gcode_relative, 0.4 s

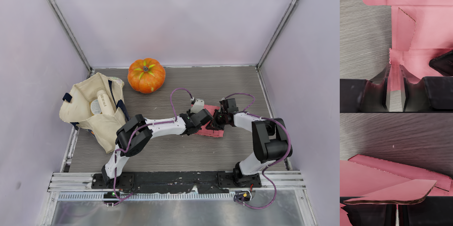R 286 -188 17, 36 41 -84, -22 -84 -50, 0. L 296 -106 53, 69 -17 -70, -20 -98 4, 14. Camera -168 12 962, 50 1 -87, -1 -100 -2

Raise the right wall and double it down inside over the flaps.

T2 G91 G1 X0.2 Y-0.1 Z-8.3 A0.0 B-0.1 C-0.2 S13.0
